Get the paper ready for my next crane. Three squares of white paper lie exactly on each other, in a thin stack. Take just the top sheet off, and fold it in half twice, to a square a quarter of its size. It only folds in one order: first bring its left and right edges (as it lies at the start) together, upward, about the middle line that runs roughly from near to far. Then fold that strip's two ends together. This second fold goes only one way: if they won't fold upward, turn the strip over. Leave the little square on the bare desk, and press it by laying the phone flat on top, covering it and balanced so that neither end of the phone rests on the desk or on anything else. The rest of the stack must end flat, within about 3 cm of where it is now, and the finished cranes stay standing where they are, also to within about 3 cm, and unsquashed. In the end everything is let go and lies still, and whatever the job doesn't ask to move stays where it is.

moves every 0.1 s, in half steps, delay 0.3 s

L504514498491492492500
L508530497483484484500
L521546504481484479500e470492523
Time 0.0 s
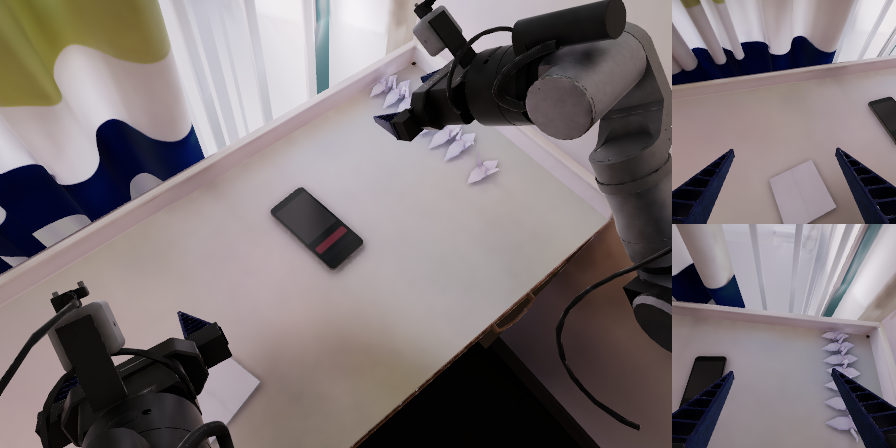C560 R521632381442560556568498573104e597619302 L446628291456556570586503552103e506625202

L524560501481484479500e469492509
L521570495478486482500
L524572498480486484500
L518548501487490488500e479494502
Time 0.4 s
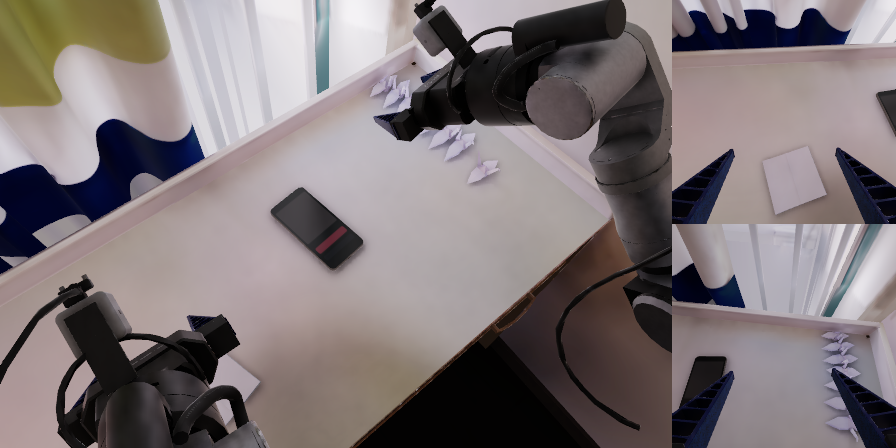C560 R521632381442560556568498573104e597619302 L449635290456569558579499561103e503624207

L518548501487490488500e467490499
L514558494483486486500
L516548498487492488500
L513544498488492489500e476490508
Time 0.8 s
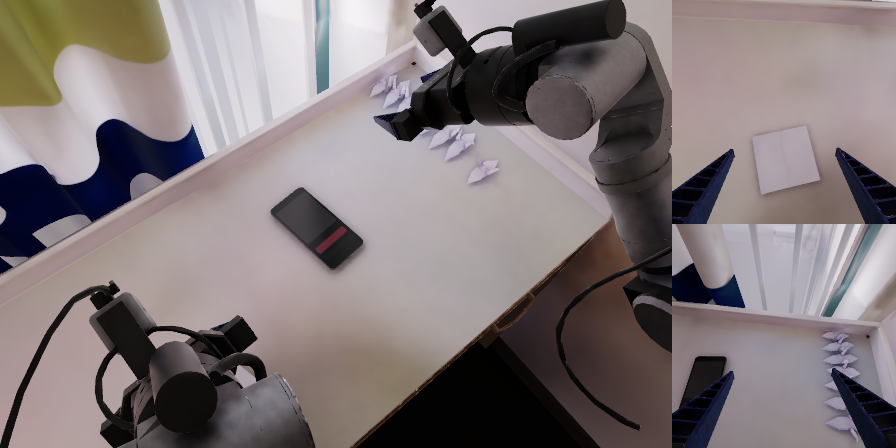C560 R521632381442560556568498573104e597619302 L453647289460580545573498569103e501623209

L513548498487488488500e468488508
L510548495486490489500
L507526498491496495500
L506522500493496493500e477490503
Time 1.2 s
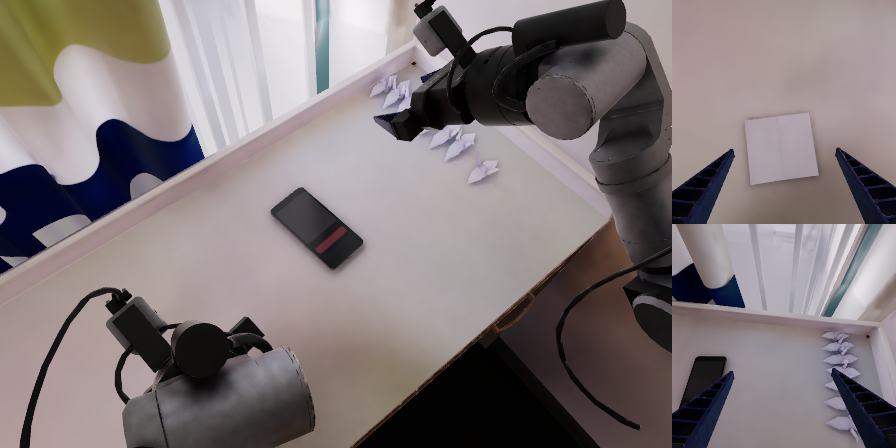C560 R521632381442560556568498573104e597619302 L455658289464587534567499575103e497622211

L506524500493494493500e469488504
L500524497493494496500
L503520500496496496500
L503516500496496496500
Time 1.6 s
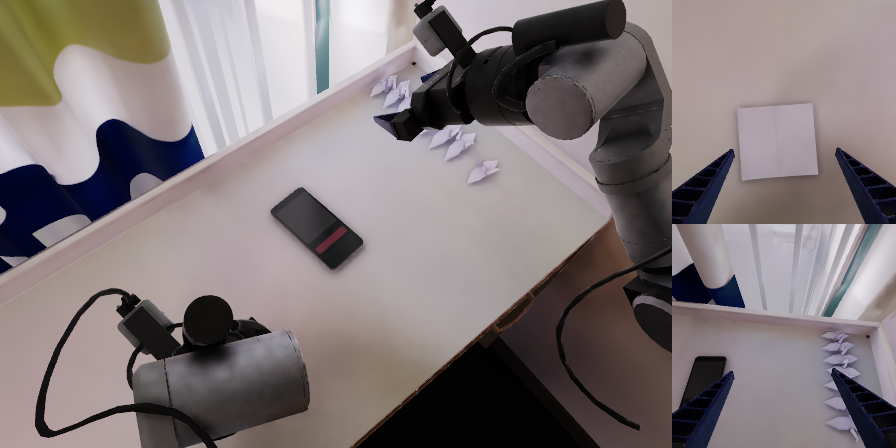C560 R521632381442560556568498573104e597619302 L457664288468591526563500578103e494621213

L503514500496498496500e476488502
L503512500496498496500e473486499
L496512499496498499500
L501514501497498497500
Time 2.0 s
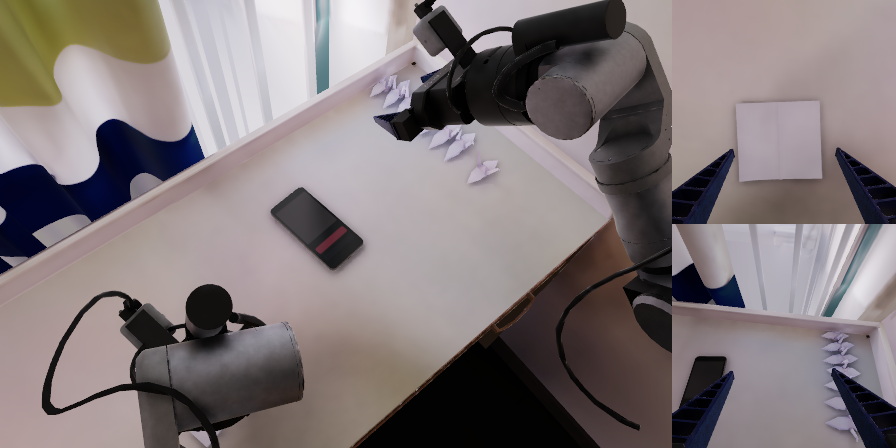C560 R521632381442560556568498573104e597619302 L458668288470593522560501580103e492619215

L501508501
L503502503e490494499
Le490494499
hold
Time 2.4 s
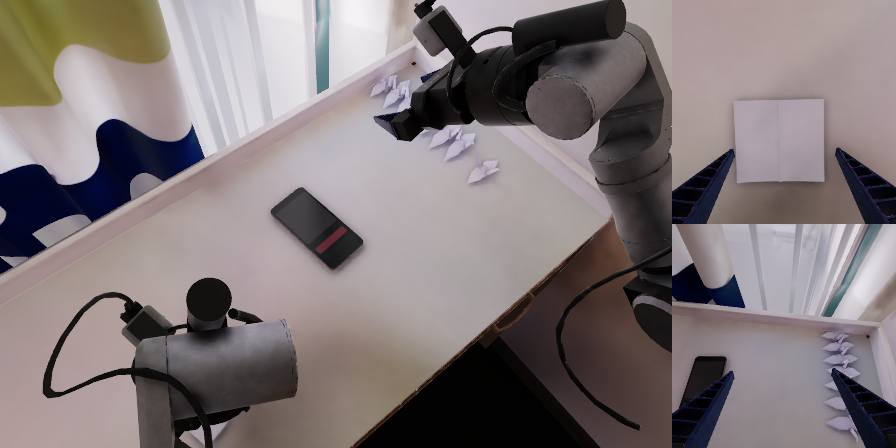C560 R521632381442560556568498573104e597619302 L457670288471594519559502580103e489618215

hold
hold
L499504501
L499510501
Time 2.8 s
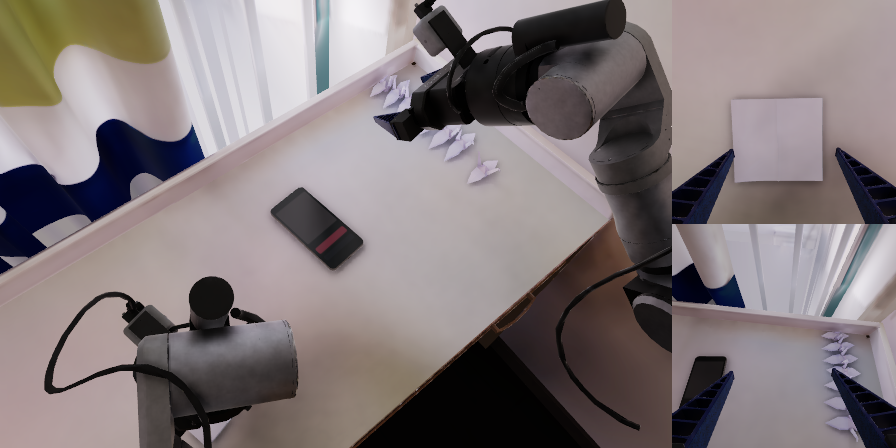C560 R521632381442560556568498573104e597619302 L458670288472594519559501581103e488617215

L499510501
L500510500
L500512500e486492495
L500510500e483492495
L496510499
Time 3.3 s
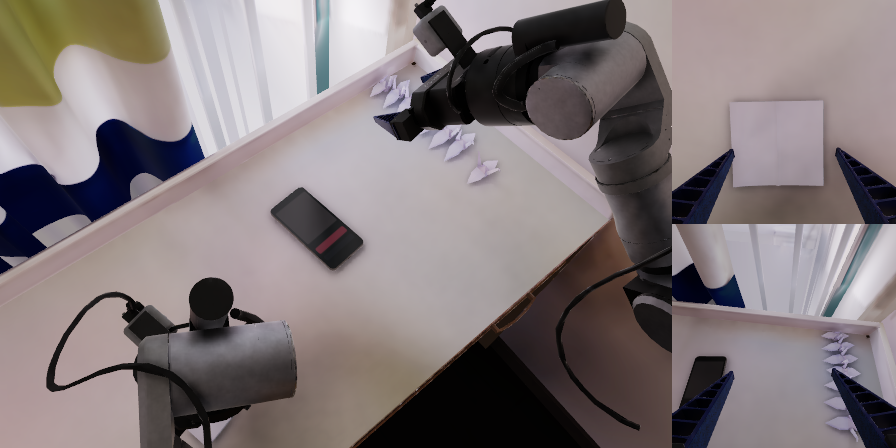C560 R521632381442560556568498573104e597619302 L457672288471594519559502581103e487617215

L499512501
L500510500
L500508500
L503508500
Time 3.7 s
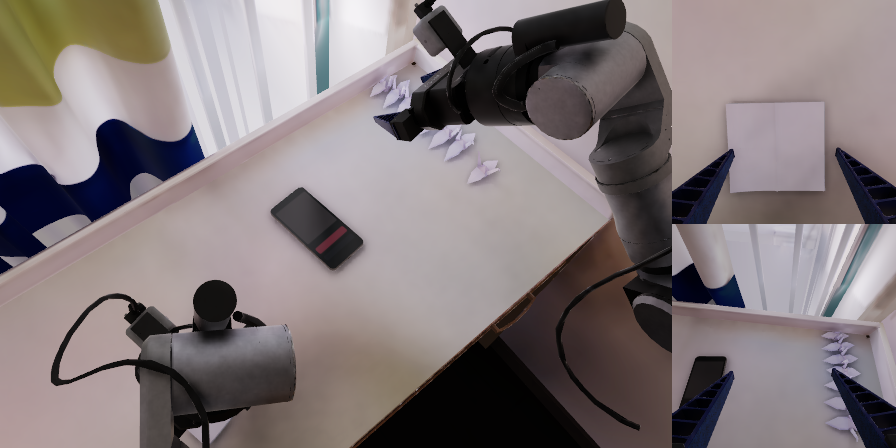C560 R521632381442560556568498573104e597619302 L457674289472594519559501580103e486616214

L503508500
L503508500e489494497
L503508497e487494496
L497504497
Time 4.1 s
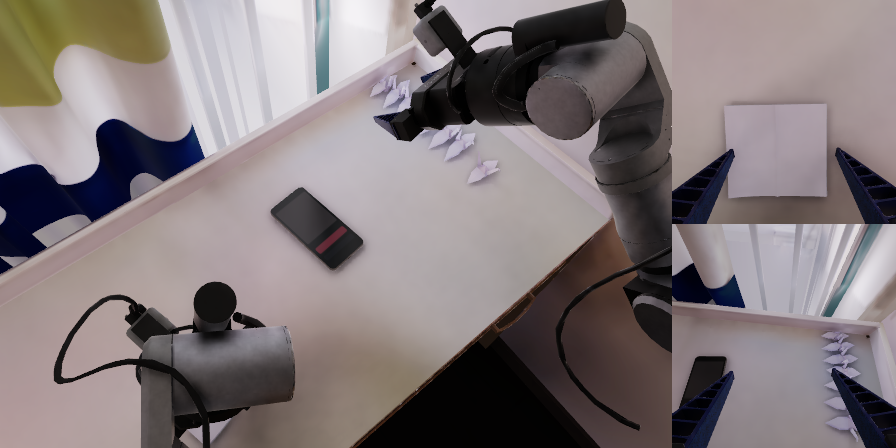C560 R521632381442560556568498573104e597619302 L457675289471594519559502580103e486616214

L500506500
L501506499
L500500500
hold
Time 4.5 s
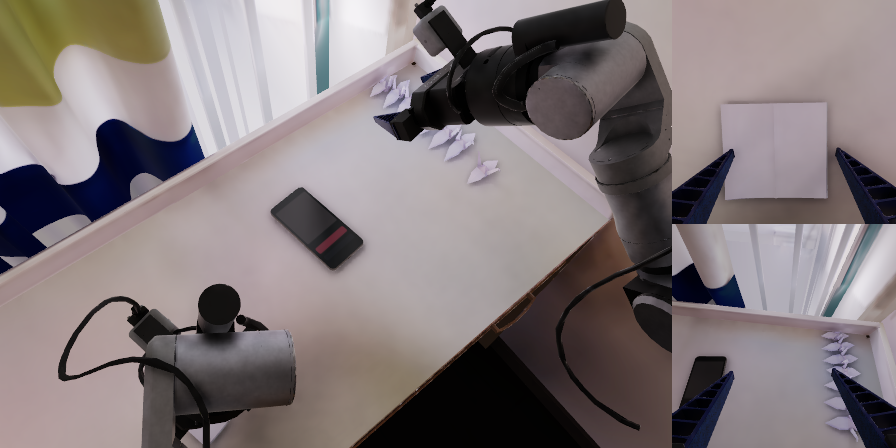C560 R521632381442560556568498573104e597619302 L457676289471594519559501580103e484616214

hold
hold
hold
L501504499
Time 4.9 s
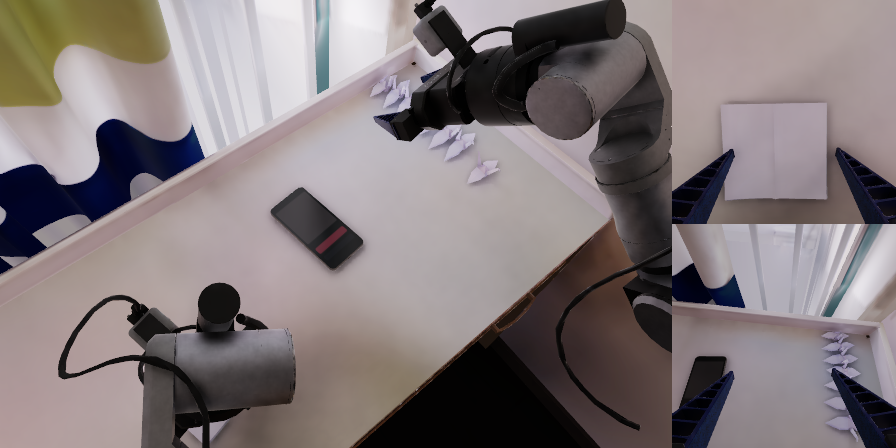C560 R521632381442560556568498573104e597619302 L457676289471594520559501580103e484616214

L501508499499498501500
L506506505499498501484
L513506512499500499484
L514506511500500497488
L511506505499500499495
L508500500510500493495
L507496498521500484500
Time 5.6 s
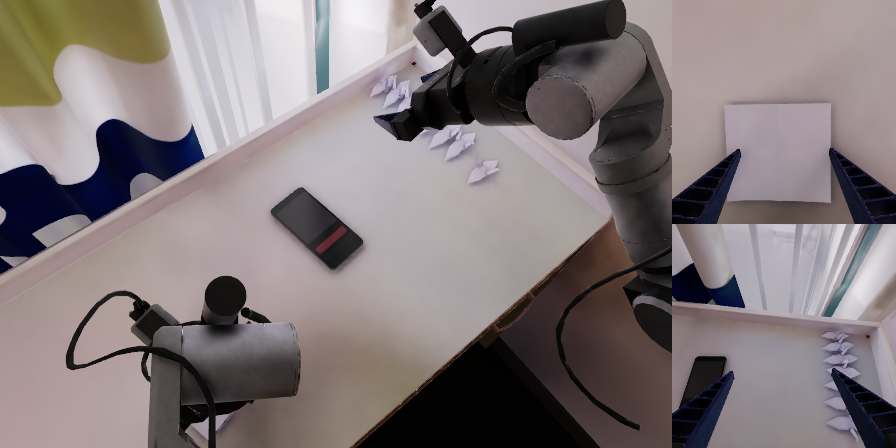C560 R521632381442560556568498573104e597619302 L457676290470594519559503581090e485616216

L501494490526500478494e493502435
L498492487529500478495e494502431
L497494486530498477493
L494494483530498477495
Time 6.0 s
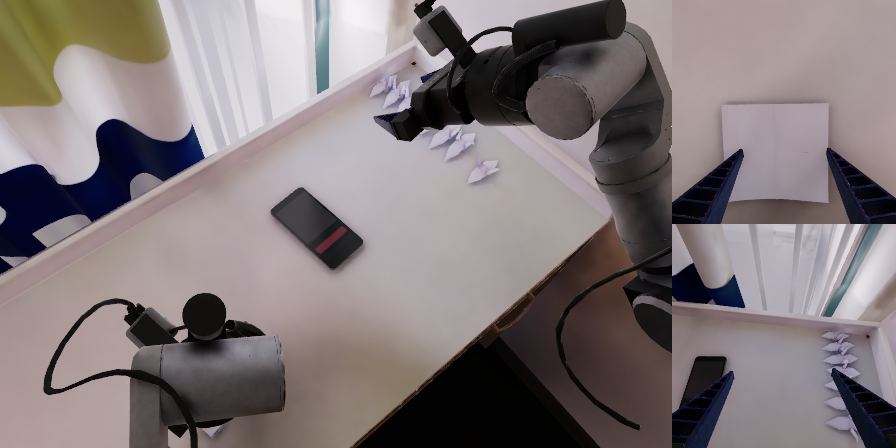C560 R521632381442560556568498573104e597619302 L458675292475593526559493581085e485616212

L494496480530498477493
L492498479528498477495
L495500487515498487509
L498502496503498497511
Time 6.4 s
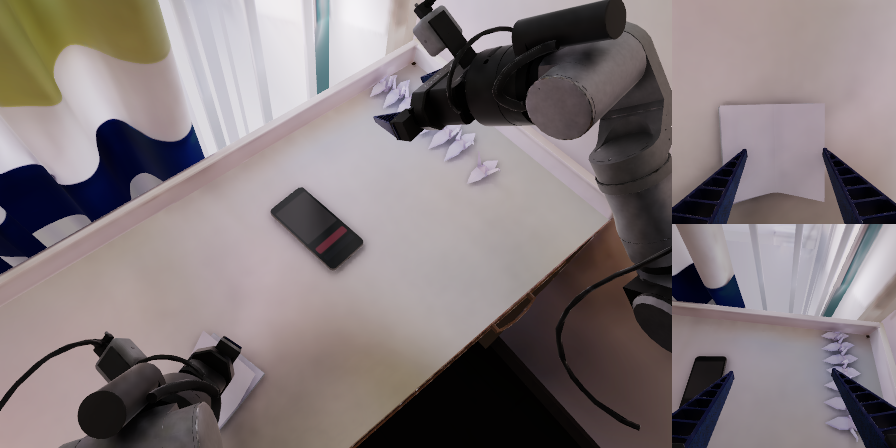C560 R521632381442560556568498573104e597619302 L458672291493586550555461574076e485616198

L506510500485498510507
L506518500471498519500
L511520500467502521500
L511520500467502521500
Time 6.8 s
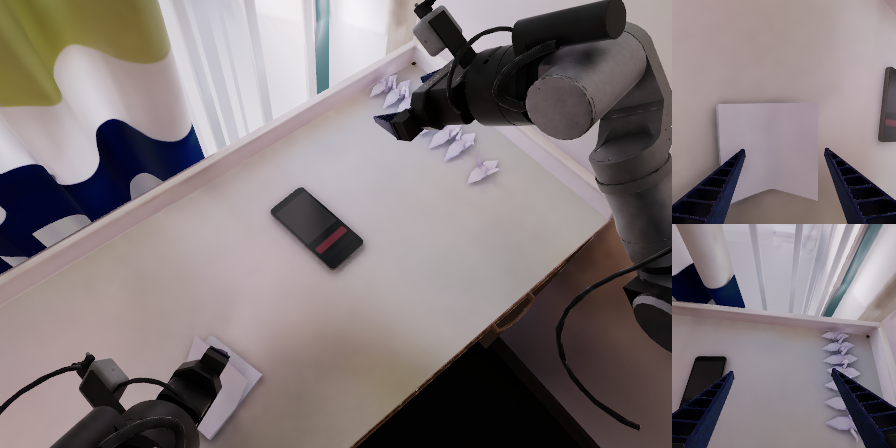C560 R521632381442560556568498573104e597619302 L457671290498582558551452571081e485616194

L508522497465502522494
L507522496465502522494
L503518491471502516481
L500516486476502513484
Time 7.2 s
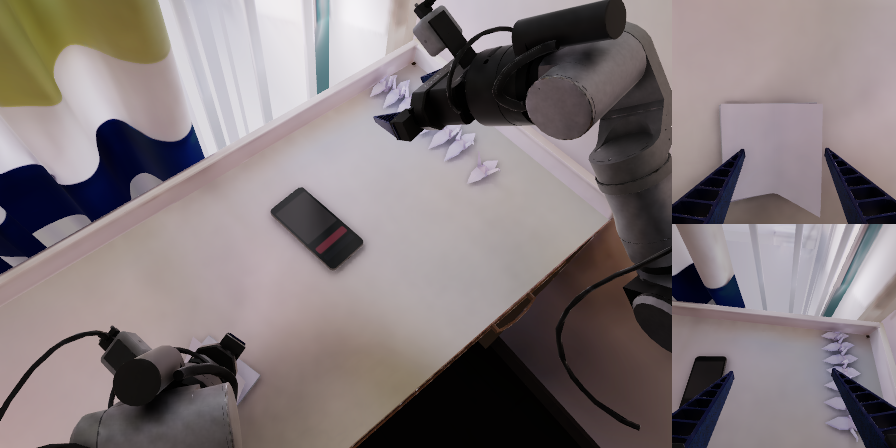C560 R521632381442560556568498573104e597619302 L457673290485590540556474579082e484616202

L497510486486500509476
L497506486496500502484
L497506486499500499481
L497506483499500499488
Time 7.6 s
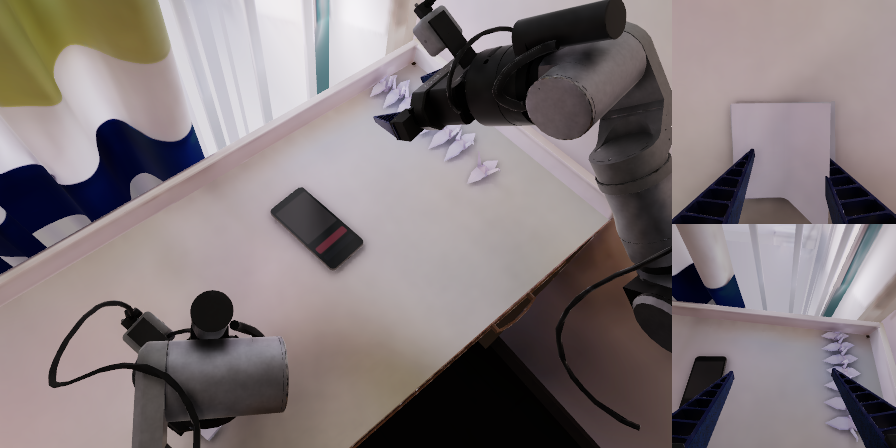C560 R521632381442560556568498573104e597619302 L456676289471594520559500581059e483615212

L504494493500500497489
L510482501501500496494
L509470511501500499488
L506462517503500500490
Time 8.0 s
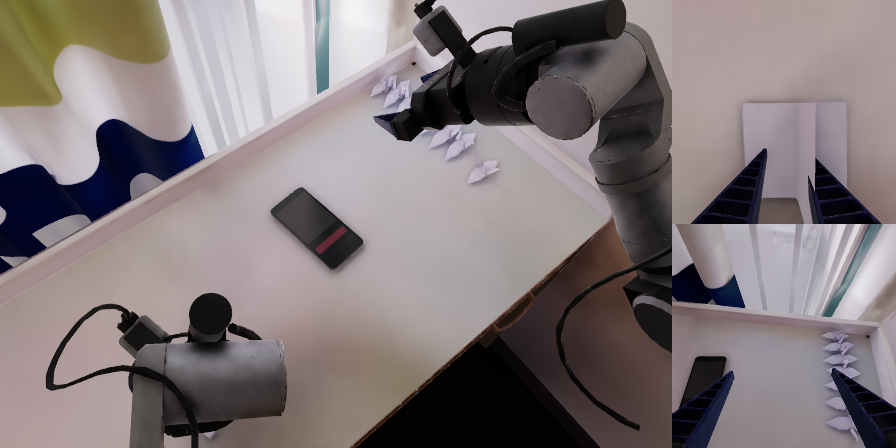C560 R521632381442560556568498573104e597619302 L455676287471594519558501581036e482615212

L509468517503500500484
L509476514501500501489
L506486511501502501482e483488506
L506494508501502499487e480486501
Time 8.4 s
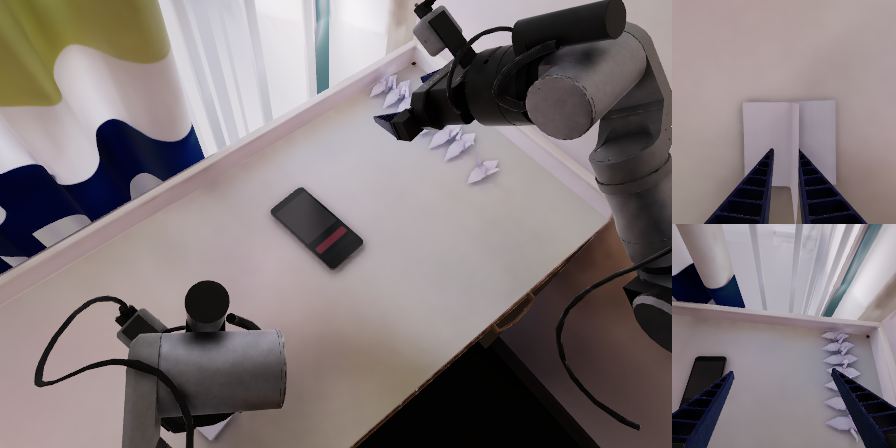C560 R521632381442560556568498573104e597619302 L456671288472594519558500581021e481614213

L500496503
hold
hold
hold
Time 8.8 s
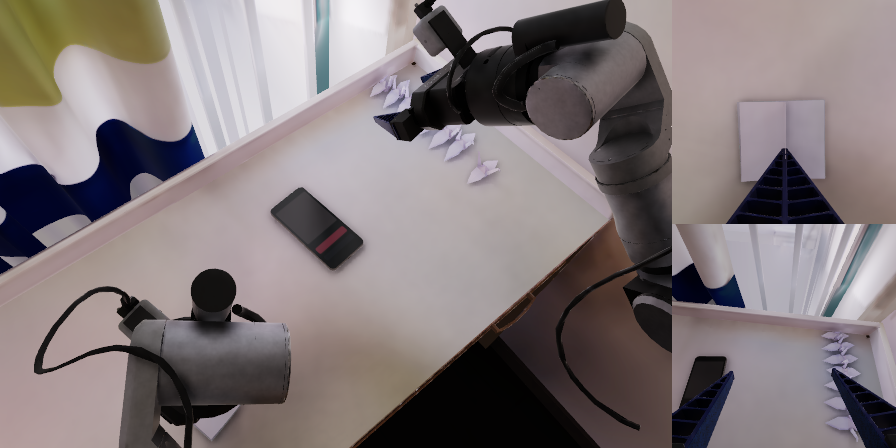C560 R521632381442560556568498573104e597619302 L457669289473594520559500581001e479612214

L507484504513498493500
L516466507525498485500
L534466513529496481500
L552472521531496479500
L565480531529498481500e522516468
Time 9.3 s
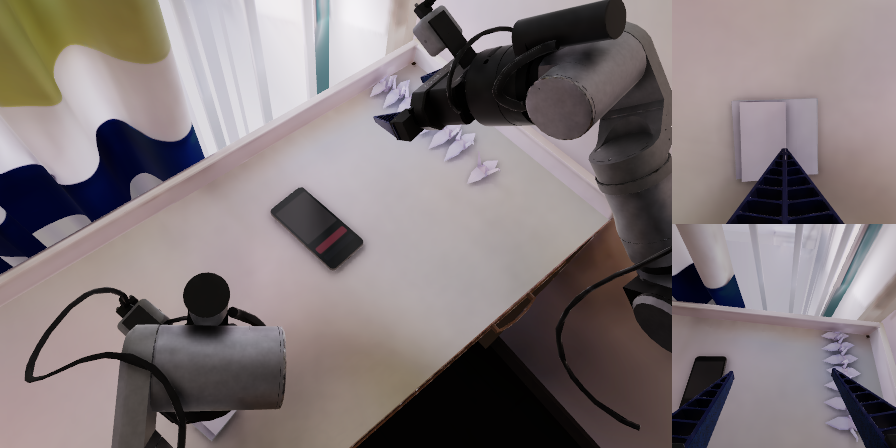C560 R521632381442560556568498573104e597619302 L459666290477594525558493581001e479613212

L565486531525498482500e525516477
L553492523518500487500
L554494524518498487500
L557494527521498487500
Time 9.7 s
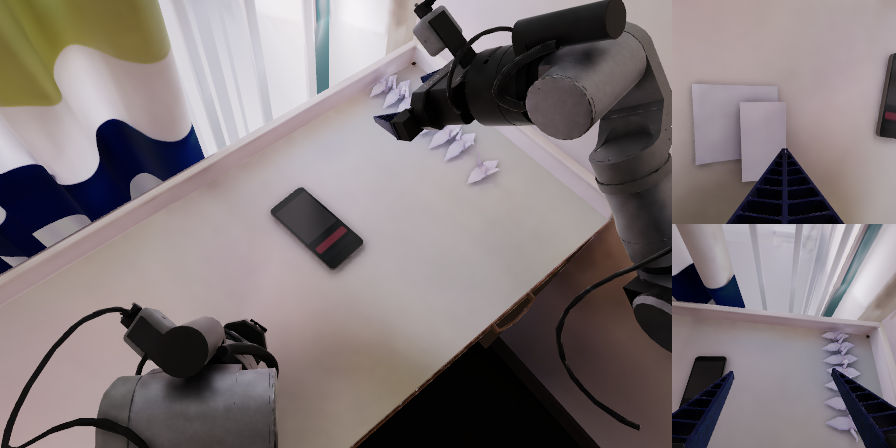C560 R521632381442560556568498573104e597619302 L469661295488589544554468578001e483616204

L554496524519498488500
L544498517517498488500
L537500516515500490500
L530502512514500491500
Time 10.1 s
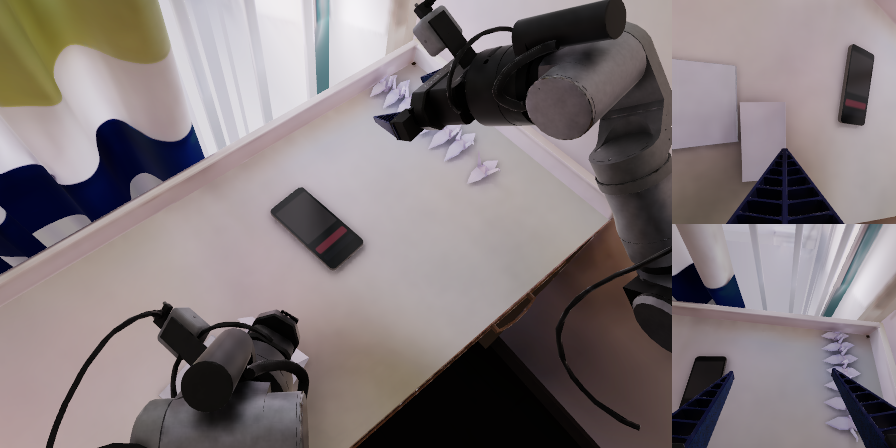C560 R521632381442560556568498573104e597619302 L480660301496583556549453573001e489619201

L527500509511498491500
L521500506508498494500
L514500505506500497500
L511504503508500494500
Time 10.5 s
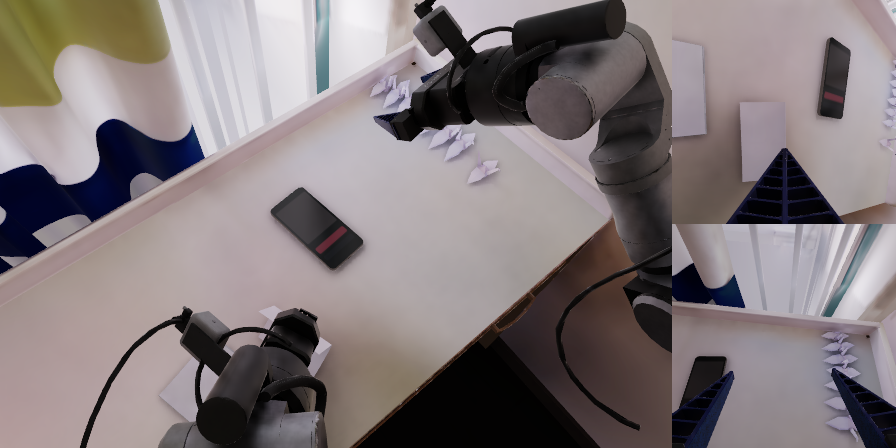C560 R521632381442560556568498573104e597619302 L486660304500577564546443568001e494621198

L511506503511500491500
L508512500511498491500
L507510501513498493500
L508510500511498491500
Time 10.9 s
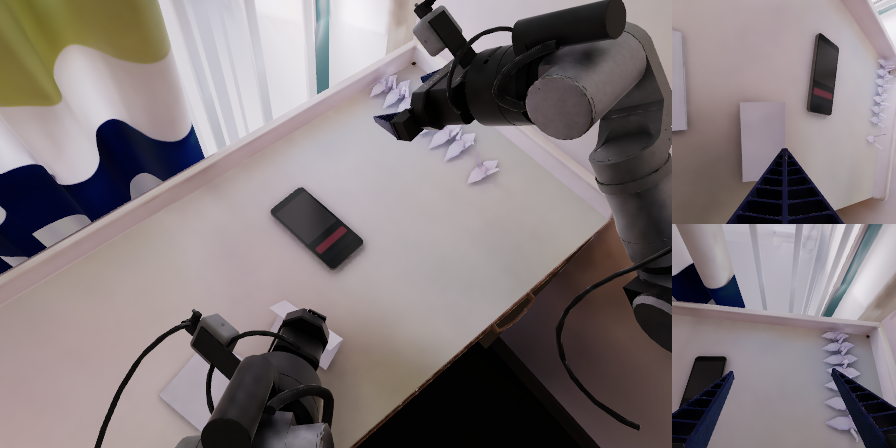C560 R521632381442560556568498573104e597619302 L490659305504572569543436564001e497622195

L503508497504498496500
L499504499
hold
hold
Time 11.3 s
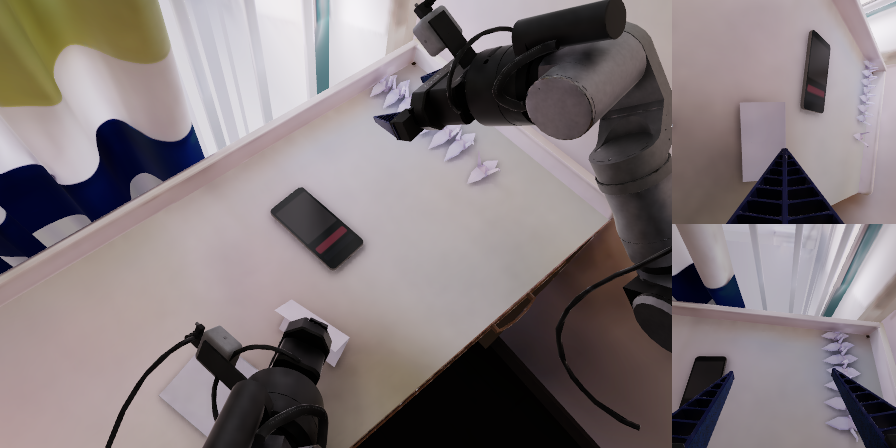C560 R521632381442560556568498573104e597619302 L492661306507566574539430559001e500622191

hold
L504512507
L507524513
L512530514
L510530512
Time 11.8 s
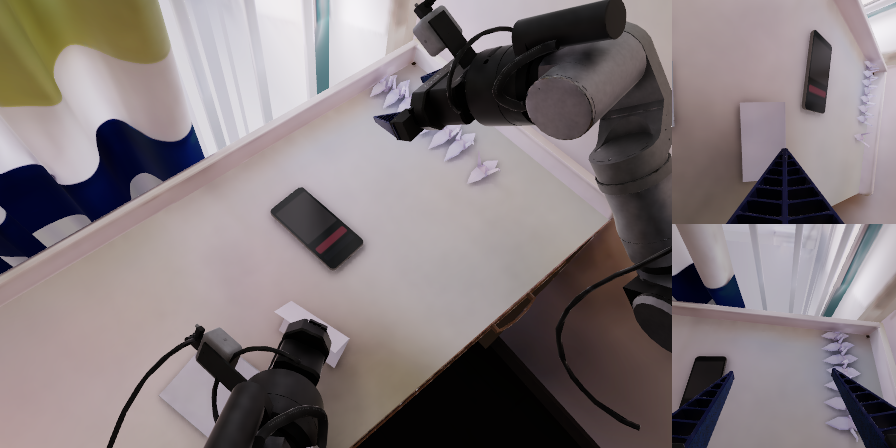C560 R521632381442560556568498573104e597619302 L492662306507567574539430560001e500622191

L507528510
L504526507e492498500
L503520503e487496499
L500516500
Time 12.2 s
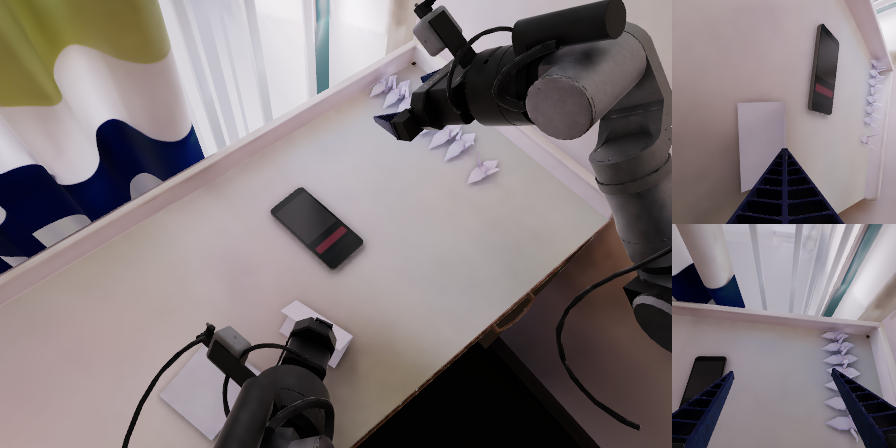C560 R521632381442560556568498573104e597619302 L493668308507567574538430560001e502623193

L500508500500500500516
L500502500500500500516
L495504490486500509530
L490506482472500518520
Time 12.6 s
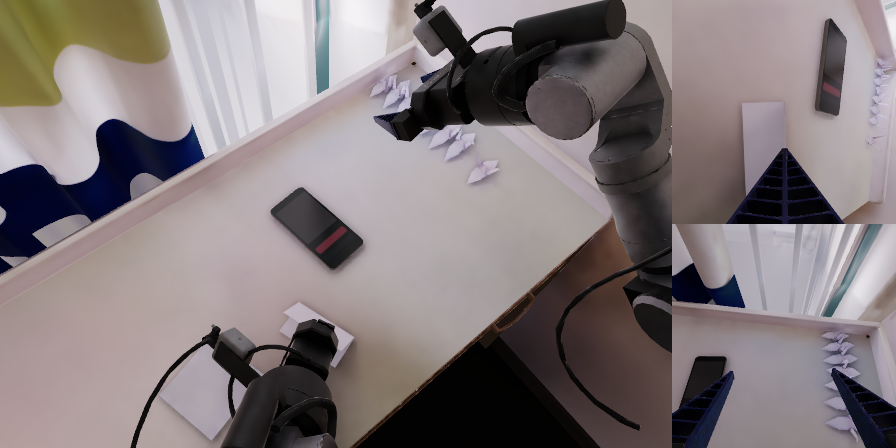C560 R521632381442560556568498573104e597619302 L494671309507567574538430560003e501623194

L494498489469502521520
L493500490469502521511e473496549
L495502490469502521512e469492553
L491504489468502522508
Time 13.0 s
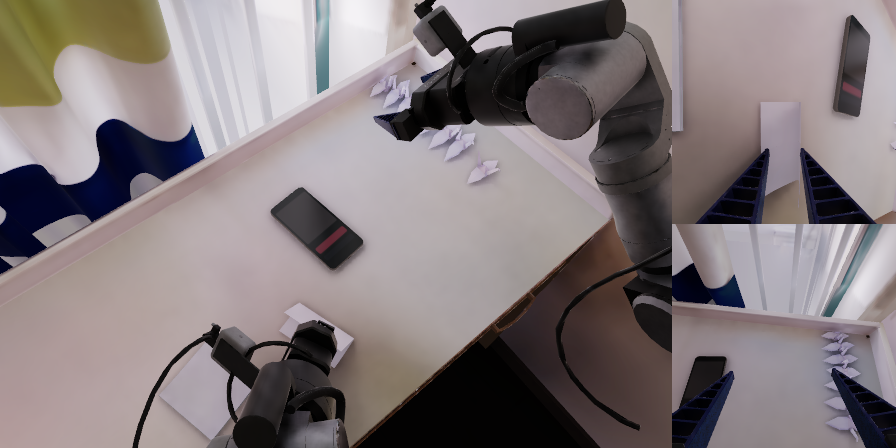C560 R521632381442560556568498573104e597619302 L492673305500577564543442569035e500623197

L494508492468502522506
L497508494468502522500
L500510497467502521500
L500508500467502521500e482472583
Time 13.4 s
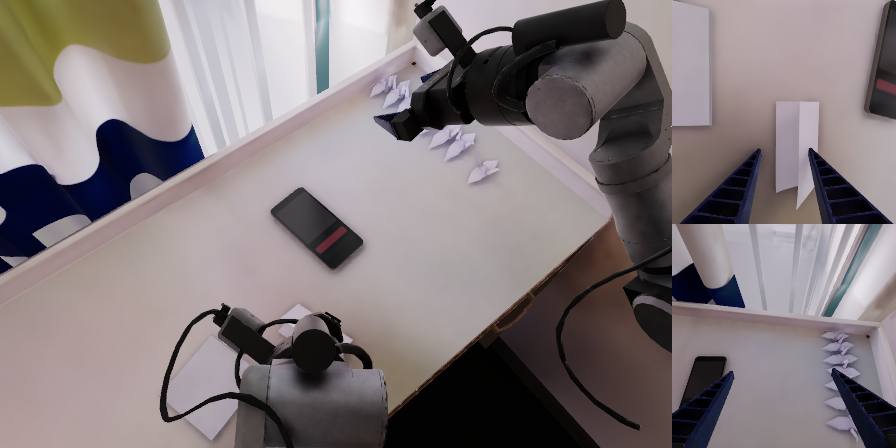C560 R521632381442560556568498573104e597619302 L489674302487589544550468580050e496621209

L501506501476502516500e476472563
L496504502485502510500
L497506497492500506500
hold
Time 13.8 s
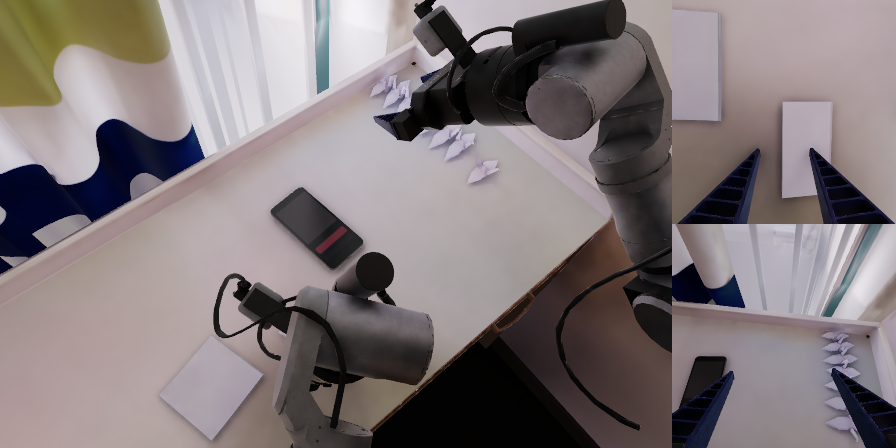C560 R521632381442560556568498573104e597619302 L490676302474594523553494584051e494618224

L503492497e472484506
L501480496e463478510
L494478500499518501505
L502484504501534499505
